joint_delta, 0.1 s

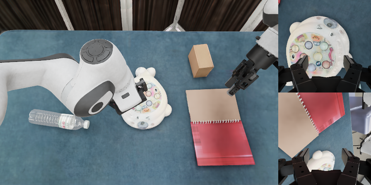R joints -24 29 9 -95 14 86 52, 509 -316 187, -49 46 -74, -72 26 64, 60. L joints 51 26 -72 -137 26 148 65, 467 19 132, 2 -21 -98, -49 85 -19, 65. Camera 228 -3 815, 37 0 -93, 4 -100 2

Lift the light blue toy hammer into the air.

R500509502517520458523501 L496493540545505455511501
